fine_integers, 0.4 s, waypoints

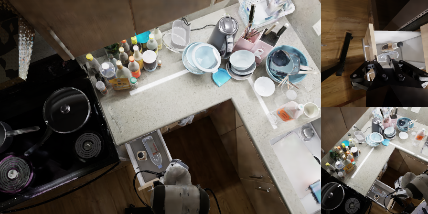R 348 15 -132, 19 43 -88, 94 17 29, 40. Camera 444 6 1464, 23 -2 -97, -7 -100 1
34819,1546,-13169,-18096,-23140,-7188,3990

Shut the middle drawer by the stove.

33187,-433,-12505,-17824,-23875,-7239,3963
